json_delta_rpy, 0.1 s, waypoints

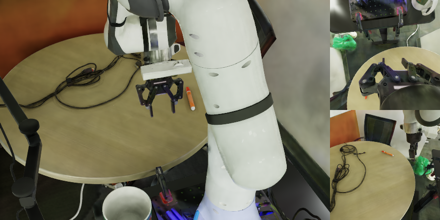R 376 26 176, -31 0 -95, 11 99 -4, 64. Camera -430 318 936, 70 -26 -66, -34 -94 1

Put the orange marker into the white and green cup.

{"arm": {"position": {"x": 46.3, "y": -48.5, "z": -20.0}, "rotation": {"roll": -1.2, "pitch": -7.1, "yaw": -0.7}, "grip": 0.74}}
